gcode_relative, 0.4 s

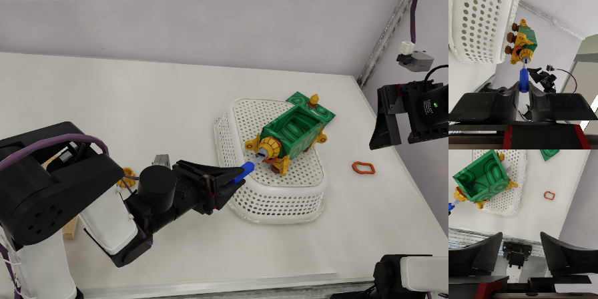R 219 -300 267, 56 10 -82, 18 -98 0, 90. L 214 -14 161, 61 -79 -3, 32 21 92, 21. Camera -249 190 731, 66 -24 -71, -15 -97 19

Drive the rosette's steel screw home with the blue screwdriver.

T1 G91 G1 X0.0 Y0.0 Z0.0 A0.0 B0.0 C0.0 S90.6
T2 G91 G1 X0.3 Y-0.2 Z-0.5 A0.0 B0.0 C0.0 S0.0
